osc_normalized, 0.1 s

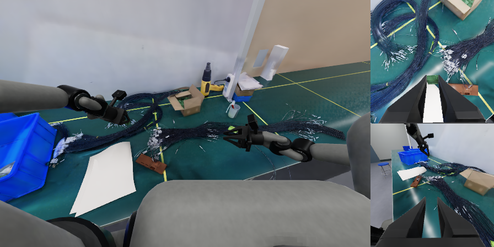R 381 -120 186, 26 94 -22, 96 -26 0, 25. L 476 348 191, 50 -18 -85, -33 -94 0, 24. Base. Camera 63 58 592, 69 0 -72, 0 -100 0

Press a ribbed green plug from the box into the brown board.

[0.000, 0.000, 0.000, 0.000, 0.000, 0.000, 0.43, 0.000, 0.000, 0.000, 0.000, 0.000, 0.000, 1.00, -0.029, 0.014, 0.006]
